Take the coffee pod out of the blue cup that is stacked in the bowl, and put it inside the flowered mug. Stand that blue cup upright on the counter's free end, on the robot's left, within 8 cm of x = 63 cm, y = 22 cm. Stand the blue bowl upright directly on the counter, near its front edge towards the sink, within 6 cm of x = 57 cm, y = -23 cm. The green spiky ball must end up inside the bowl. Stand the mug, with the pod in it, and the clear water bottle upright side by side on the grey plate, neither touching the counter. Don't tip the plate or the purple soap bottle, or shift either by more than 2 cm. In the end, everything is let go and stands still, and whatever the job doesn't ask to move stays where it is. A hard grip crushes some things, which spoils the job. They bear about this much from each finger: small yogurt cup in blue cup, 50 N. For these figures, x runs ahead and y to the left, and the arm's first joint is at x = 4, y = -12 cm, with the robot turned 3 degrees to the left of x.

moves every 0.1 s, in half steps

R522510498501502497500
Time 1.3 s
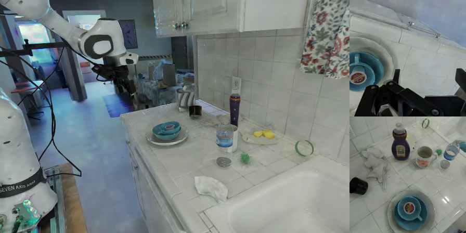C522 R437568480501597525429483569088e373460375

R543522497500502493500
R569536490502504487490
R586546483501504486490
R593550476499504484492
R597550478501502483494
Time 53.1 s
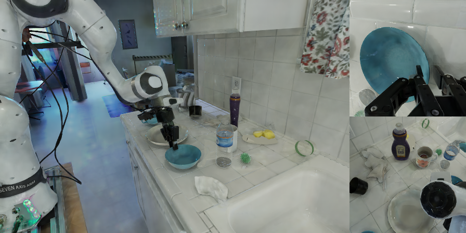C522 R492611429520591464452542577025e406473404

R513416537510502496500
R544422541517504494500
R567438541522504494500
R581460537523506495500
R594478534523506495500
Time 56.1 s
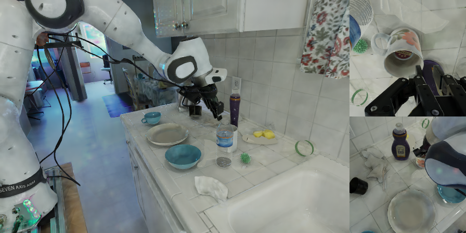C522 R542588447533593512464501593025e422480398

R517512504
R509506504
R504500502
R498496501
R497494499
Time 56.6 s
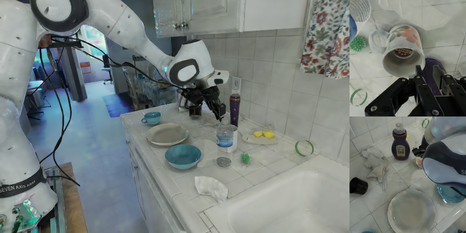C522 R545589448534593513464500593025e423482399

R494496499
R494496499
R493498497
R493498497
R493498497
R493498497
R493498497
R493498497
R493498497
R493498497
R494500499
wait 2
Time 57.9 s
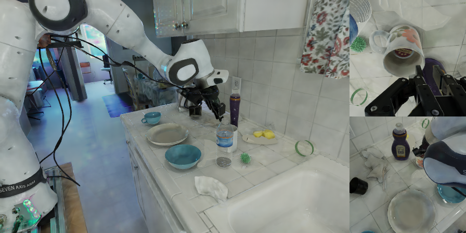C522 R544589447534593513464500593025e423481399

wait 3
R509514504
R520530506
R527544509
R533552512
R539550514
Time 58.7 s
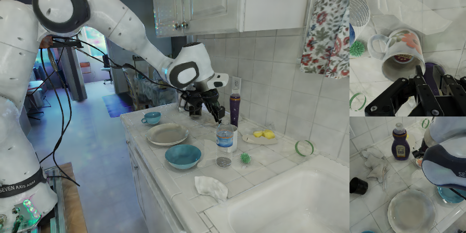C522 R544593448533594512464500593025e424483400

R542544514
R541532513
R535526511
R532524511
R527526509
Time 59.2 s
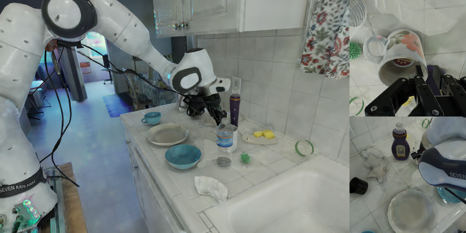C522 R546598448533594512464500593025e427486401

R526528508
R526526508
R526520508
R524516509
R524512509
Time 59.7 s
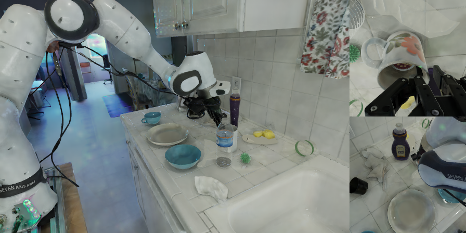C522 R546600448533594512464500593025e428487401

R524510509
R526510508502500496476
R526510508502500496476
R523510507502500496479
R515510505501500497489
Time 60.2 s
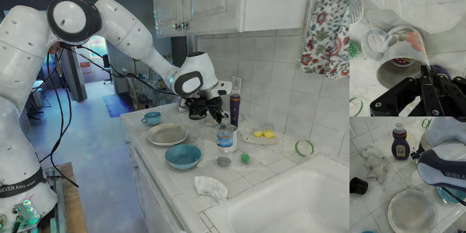C522 R548600449534593513464500593008e429488402

R508510505499500498493
R502510503500500500493
R500510500500500500493
R497510499
R494510499
R494510499
R488488496
R480466491
R472426493
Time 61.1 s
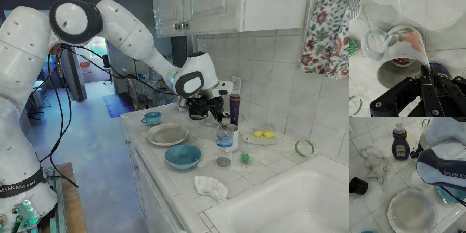C522 R550600449535593513464500593008e429489402

R467386497
R438360514
R406350530
R408382522
R396422515495502503493
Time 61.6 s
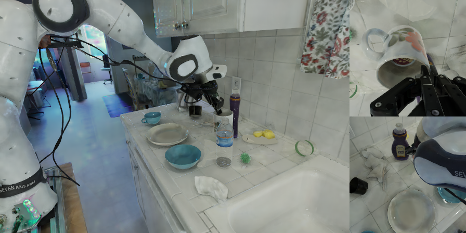C522 R543584457535592517462498593008e422481400

R392456503493504504493
R386474498492506502493
R404476493494506501493
R404470496496504498493
R402466497
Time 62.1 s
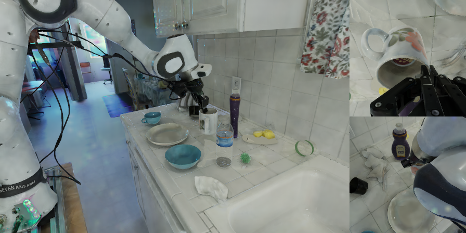C522 R528584462533593515462499593008e414476400

R393466498498504497493
R407466494
R404466496
R402466497498504497493
R394468500498504497493
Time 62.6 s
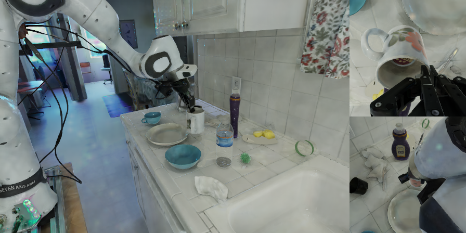C522 R514584466533593514462500593008e407471399

R411468496
R408468500
R408470500500504496493
R400472505500504496493
R415472499501504497493
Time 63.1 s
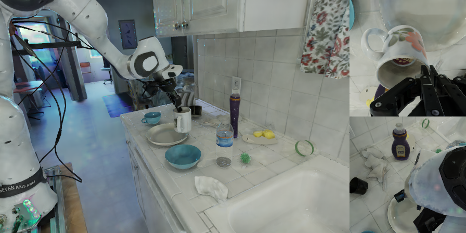C522 R499585472533594513462500593008e401468397

R413472504
R413470507502504496493
R406472516501504494493
R419472510502504496493
R420482514
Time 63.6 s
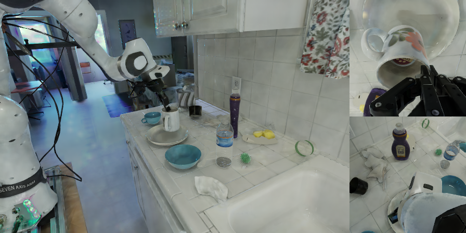C522 R485585478533593513463500593008e396466396

R422492518
R421500521
R437496513
R458508505
R478516495
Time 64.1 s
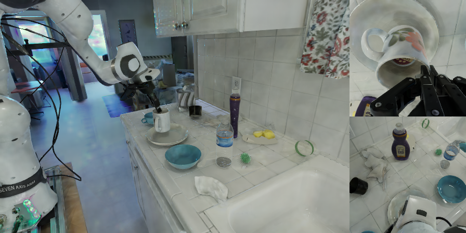C522 R475589483533594514463499593008e395466397

R489522490500504496493
R492524491
R496510490
R496504490
R497498488
